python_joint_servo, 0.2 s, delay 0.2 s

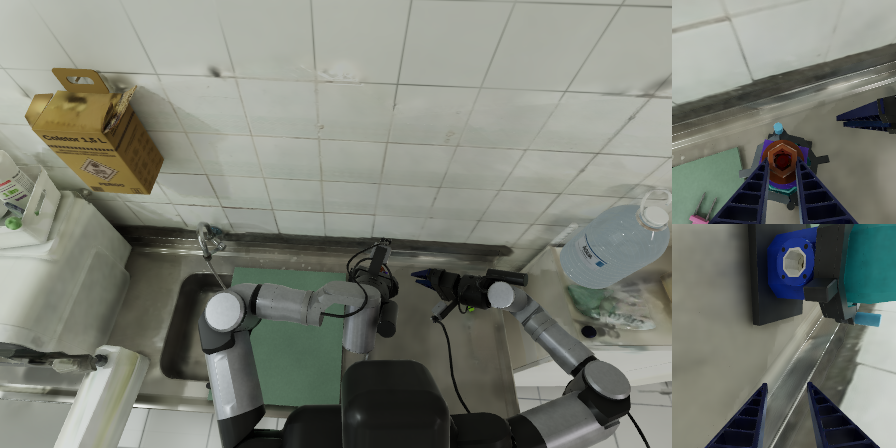R joints -41 -81 47 -99 -132 34 114, 454 -195 86, 36 72 -59, 30 51 81, 35. L joints -106 42 -63 -116 63 88 10, 419 -59 247, 66 -25 -71, -37 -93 -1, 23. Camera 58 50 1170, 48 0 -88, -2 -100 -1
right.servo_j([-0.712, -1.420, 0.815, -1.719, -2.303, 0.586, 1.994])
right.gripper.move(0.035)
left.servo_j([-1.844, 0.737, -1.099, -2.021, 1.100, 1.528, 0.174])
left.gripper.move(0.023)

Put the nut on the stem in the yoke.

left.servo_j([-1.831, 0.737, -1.108, -2.031, 1.086, 1.522, 0.168])
left.gripper.move(0.000)
